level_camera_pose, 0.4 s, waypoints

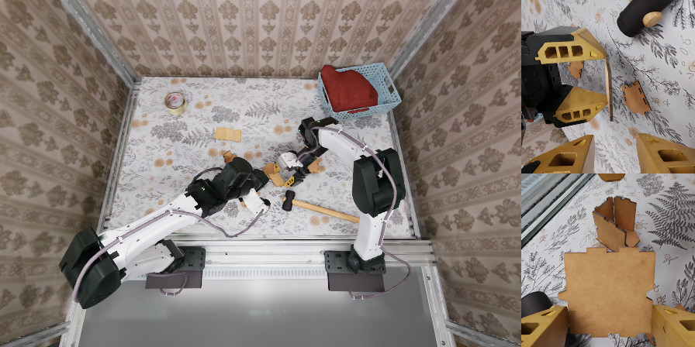R 79 759 252, -69 58 -44, -51 6 86, 52. L 9 705 218, 60 71 37, -59 70 -40, 27. Camera 850, 1 94 33, 100 -1 0
R520690313431558456449506586052 L502676304560571537441570460027

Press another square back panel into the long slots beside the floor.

R519682311428554457450502587040 L506673304566565537443576467028
